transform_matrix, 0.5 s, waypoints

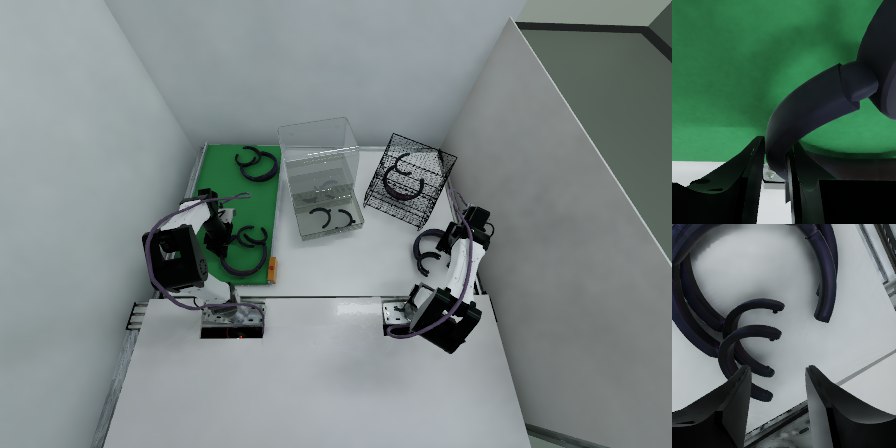R 175 -422 130, 36 -28 -89, -54 -84 4, 36. L 196 367 64, -5 3 -100, -3 -100 -3, 14. Camera -164 1 964, 47 -4 -88, -2 -100 4
right matrix: 0.758 -0.544 0.361 0.175 -0.469 -0.838 -0.278 -0.422 0.454 0.041 -0.890 0.130; gripper: 0.036
left matrix: 0.998 -0.030 -0.046 0.196 -0.029 -0.999 0.029 0.367 -0.047 -0.028 -0.999 0.064; gripper: 0.014

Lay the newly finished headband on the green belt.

right matrix: 0.685 -0.589 0.429 0.168 -0.504 -0.808 -0.305 -0.481 0.527 -0.008 -0.850 0.104
left matrix: 0.997 -0.037 -0.072 0.190 -0.035 -0.999 0.037 0.369 -0.074 -0.035 -0.997 0.064; gripper: 0.000
